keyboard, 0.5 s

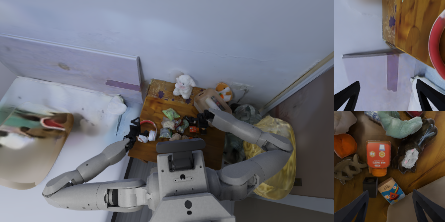R 238 1253 414, -14 99 3, -3 -3 100, 62. L -229 1193 404, 22 43 88, -9 90 -42, 79. Camera 1375, -1 92 38, 100 2 0

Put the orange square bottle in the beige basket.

R> a18 f19 s13 e1
